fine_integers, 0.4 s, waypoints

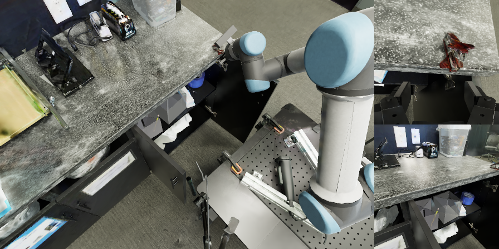R 684 -108 435, 55 -24 -80, 5 -95 31, 56. Camera 225 490 1231, 34 -29 -89, -64 -77 0
68398,-10753,43496,27298,1930,8014,5644

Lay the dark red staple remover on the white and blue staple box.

73187,-13563,45521,27367,3753,6815,5651
